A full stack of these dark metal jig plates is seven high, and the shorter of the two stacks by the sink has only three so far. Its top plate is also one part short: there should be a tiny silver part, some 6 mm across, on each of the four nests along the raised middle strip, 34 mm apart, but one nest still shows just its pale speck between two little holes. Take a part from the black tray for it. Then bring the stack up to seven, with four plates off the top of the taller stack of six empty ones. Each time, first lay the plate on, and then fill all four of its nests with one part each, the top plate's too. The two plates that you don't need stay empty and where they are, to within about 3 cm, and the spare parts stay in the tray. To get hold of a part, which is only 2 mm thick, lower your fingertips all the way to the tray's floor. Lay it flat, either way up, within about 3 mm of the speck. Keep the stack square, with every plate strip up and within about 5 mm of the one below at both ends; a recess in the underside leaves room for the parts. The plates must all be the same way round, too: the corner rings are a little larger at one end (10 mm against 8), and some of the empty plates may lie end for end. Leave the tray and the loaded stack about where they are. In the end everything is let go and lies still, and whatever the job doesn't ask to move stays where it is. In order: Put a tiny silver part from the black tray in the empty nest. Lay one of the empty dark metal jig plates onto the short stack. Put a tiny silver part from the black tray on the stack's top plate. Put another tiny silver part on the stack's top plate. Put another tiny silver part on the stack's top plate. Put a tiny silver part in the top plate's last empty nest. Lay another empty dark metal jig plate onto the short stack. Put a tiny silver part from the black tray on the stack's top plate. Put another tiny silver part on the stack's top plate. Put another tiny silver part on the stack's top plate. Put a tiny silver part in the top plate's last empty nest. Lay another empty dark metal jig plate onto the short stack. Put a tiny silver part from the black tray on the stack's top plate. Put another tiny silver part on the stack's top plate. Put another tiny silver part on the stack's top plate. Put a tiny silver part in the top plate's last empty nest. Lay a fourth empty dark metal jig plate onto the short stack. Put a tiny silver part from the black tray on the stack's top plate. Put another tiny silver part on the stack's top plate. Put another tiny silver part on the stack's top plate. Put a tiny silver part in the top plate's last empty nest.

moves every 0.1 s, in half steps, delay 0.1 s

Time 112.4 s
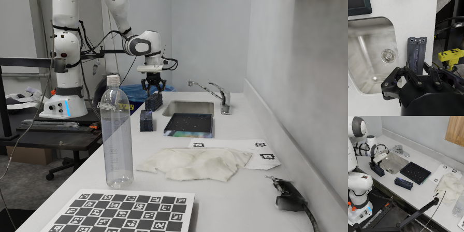C516 R469581626500600500402500522054e399430594

R499502497
R498502496
R498502496
R498490496
R498478496
R499454483500498500490
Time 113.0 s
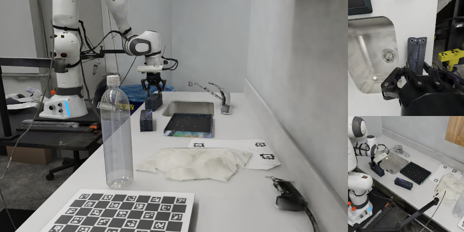C516 R469581626500600500402500521054e398430593

R501430468500494500490
R504430439500494500490
R503436418500494500490
R500450402499494502490
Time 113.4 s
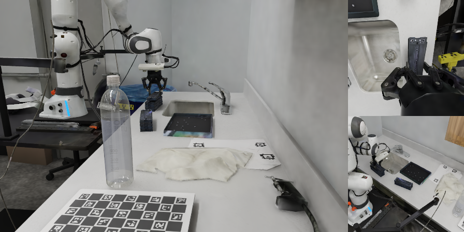C516 R472577622501600500402501518054e396429591

R498464398499492502490
R499472401501492503490
R499476404501490503490
R501478405501490503490
